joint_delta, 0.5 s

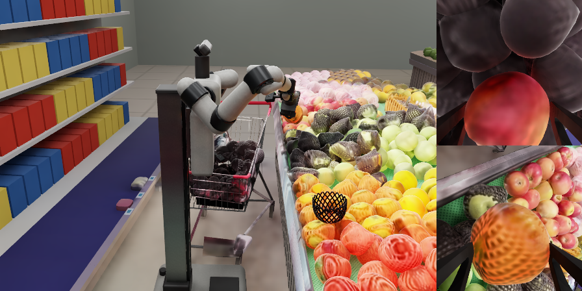R joints 41 159 93 -123 45 -6 -24, 421 139 139, 17 71 -69, 26 64 72, 75. L joints -8 80 -87 -68 43 -9 -3, 14 513 -316, -6 4 -100, -56 -83 0, 79. Torso joints 640. Base. Camera 146 -1679 628, -3 94 -34, 100 3 0

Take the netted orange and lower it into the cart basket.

R500500500500500500500489 L500500500501500500500511 B500500500
